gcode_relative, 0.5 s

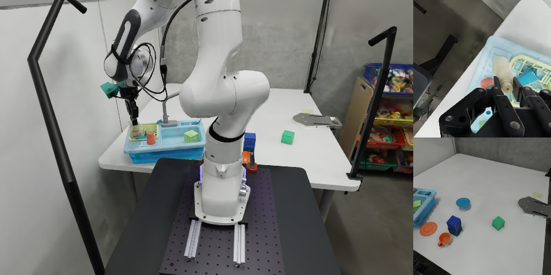R 314 415 215, -3 -2 -100, 81 59 -3, 24. Camera -662 -32 725, 86 11 -50, 13 -99 0

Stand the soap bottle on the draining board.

G91 G1 X-5.3 Y-0.3 Z-9.0 A0.1 B-0.2 C-4.0 S0.0
